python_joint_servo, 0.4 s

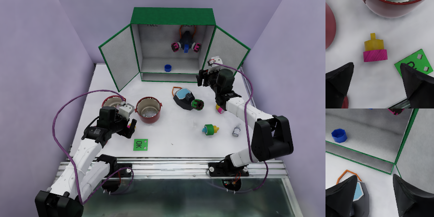R joints 12 87 55 23 -5 -3, 469 -186 214, 94 30 -18, 31 -95 4, 59. L joints -12 45 32 -36 13 14, 207 230 97, 56 -35 -75, -52 -86 1, 80. Camera -107 37 850, 49 0 -87, -1 -100 0
right.servo_j([0.213, 1.527, 0.959, 0.402, -0.091, -0.059])
right.gripper.move(0.059)
left.servo_j([-0.212, 0.787, 0.556, -0.629, 0.223, 0.247])
left.gripper.move(0.080)

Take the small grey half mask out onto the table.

right.servo_j([0.390, 1.953, 1.412, 0.516, 0.322, -0.018])
right.gripper.move(0.060)
left.servo_j([-0.256, 0.775, 0.555, -0.757, 0.093, 0.155])
left.gripper.move(0.081)
